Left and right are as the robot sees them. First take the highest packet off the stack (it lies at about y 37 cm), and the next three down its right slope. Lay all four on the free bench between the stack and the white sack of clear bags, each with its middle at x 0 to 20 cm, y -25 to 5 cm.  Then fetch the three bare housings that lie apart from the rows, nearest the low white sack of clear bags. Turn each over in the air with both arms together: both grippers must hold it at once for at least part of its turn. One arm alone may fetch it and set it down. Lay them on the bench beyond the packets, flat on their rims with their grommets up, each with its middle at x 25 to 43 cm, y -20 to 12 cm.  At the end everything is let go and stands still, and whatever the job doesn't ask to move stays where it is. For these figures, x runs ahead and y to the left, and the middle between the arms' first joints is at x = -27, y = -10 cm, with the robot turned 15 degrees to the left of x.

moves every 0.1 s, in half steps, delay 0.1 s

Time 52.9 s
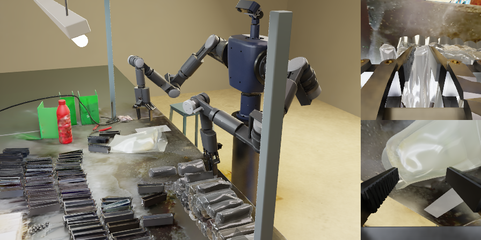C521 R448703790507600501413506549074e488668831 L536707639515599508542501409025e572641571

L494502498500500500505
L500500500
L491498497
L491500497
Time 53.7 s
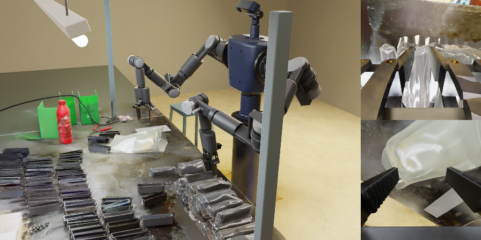C521 R448703790507600501413506549074e488668831 L535707639516598508541501409025e572642572

L496498499500500500518
L498496499500500500525
L498494499500502500515
L489490496500500500512
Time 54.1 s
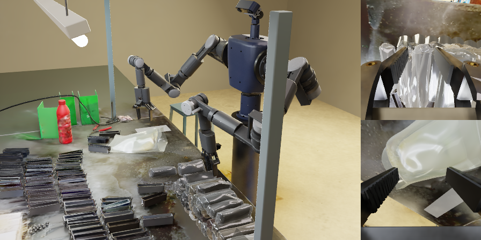C521 R448703790507600501413506549074e488668831 L534707638516598508542501409048e571641572

L481486495499500502505
L467486490499502504505
L458486487498502506500
L453490483495500509500
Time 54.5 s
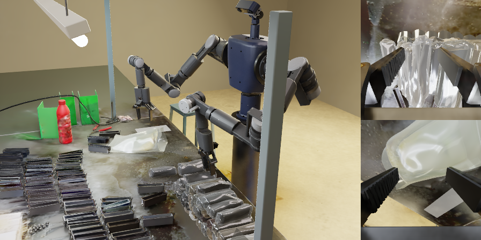C521 R448703790507600501413506549074e488668831 L530705636514599507541501409056e570639572

L449492481494502511500
L459494485497502509500
L464496487497500508500
L481498493
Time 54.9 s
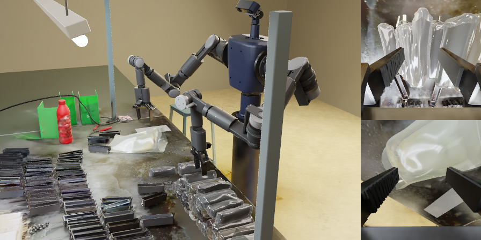C521 R448703790507600501413506549074e488668831 L521703632508600503540500408057e568637573

L496498499
hold
hold
L499502502496500499500
L499504504492500497500
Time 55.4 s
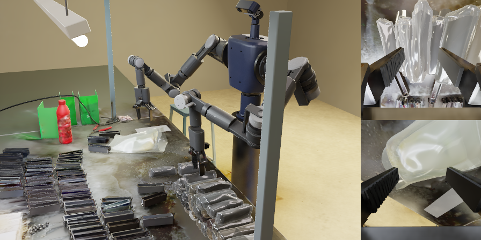C521 R448703790507600501413506549074e488668831 L519703632507600502540500408057e566637573

L498506510489502496496
L498506512487502495500
L498508512489500496495e473520537
L498510510491500497500e481524535
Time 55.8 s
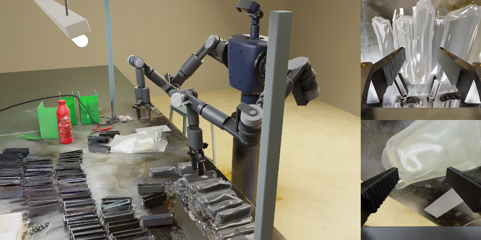C521 R448703790507600501413506549074e488668831 L518704633509599494539490409053e561637578

L501514509
L500512504499502497500
L502510501
L502510501
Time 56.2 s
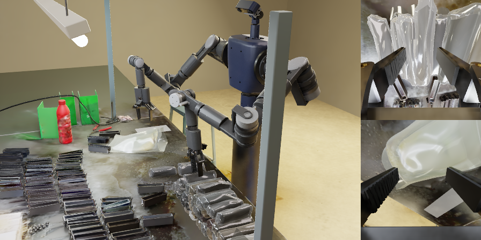C521 R448703790507600501413506549074e488668831 L518706634511599490539486409052e559640582

L502506501500500500495e504514506
L502502501500500500495e502512505
L501500503500500500494
L500500500500500500494
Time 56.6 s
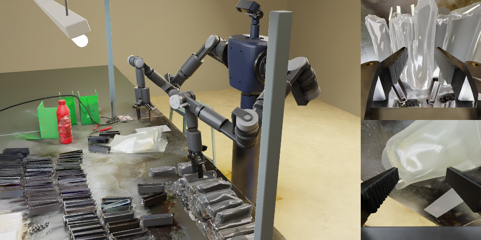C521 R448703790507600501413506549074e488668831 L519708634511599490539486409046e560642583

L500500500500500500495
L500500500500500500494
L500500500500500500494
L500500500500500500494
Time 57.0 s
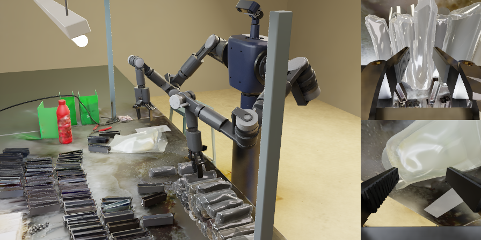C521 R448703790507600501413506549074e488668831 L519708634511599490539486409037e560642583

L500500500500500500494
L500500500500500500494
L500500500500500500494
L500500500500500500495
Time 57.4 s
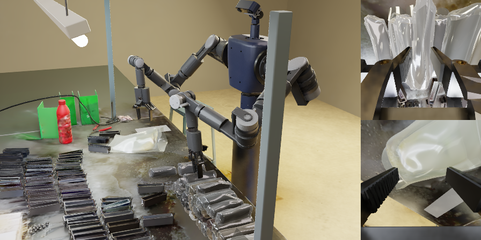C521 R448703790507600501413506549074e488668831 L519708633512599489539485409031e560642583

L500500500500500500495
L500500500500500500507
hold
hold
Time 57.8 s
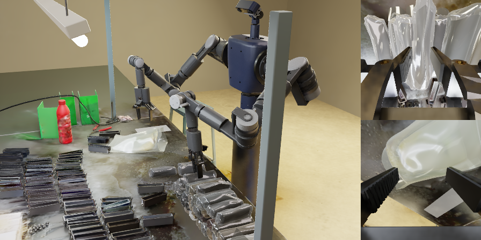C521 R448703790507600501413506549074e488668831 L519708633512599489539485409031e559642583

hold
L499498504
L497496508
L494492511
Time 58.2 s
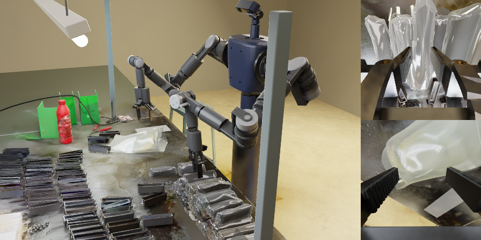C521 R448703790507600501413506549074e488668831 L519708634512599489539486409031e559642583

L493492514
L494492515
L496494511
L498496506e498512510
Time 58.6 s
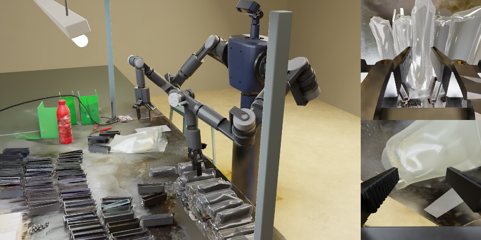C521 R448703790507600501413506549074e488668831 L518707636512599489539485409031e557642585

Le502512507
hold
hold
hold
